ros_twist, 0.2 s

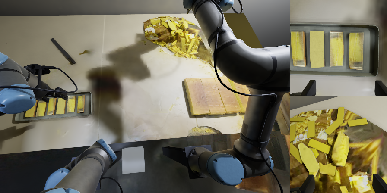R 919 -403 227, 40 -3 -92, -24 -97 -7, 87. L 368 427 174, -1 0 -100, 5 -100 0, 88. Camera 130 20 765, 36 -7 -93, -8 -100 4

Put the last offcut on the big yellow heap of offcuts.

right_twist: {linear: {x: 0.002, y: 0.000, z: 0.001}, angular: {x: 0.00, y: 0.00, z: 0.00}}
right_gripper: {position: 0.088}
left_twist: {linear: {x: 0.000, y: 0.000, z: 0.000}, angular: {x: 0.00, y: 0.00, z: 0.00}}
left_gripper: {position: 0.087}
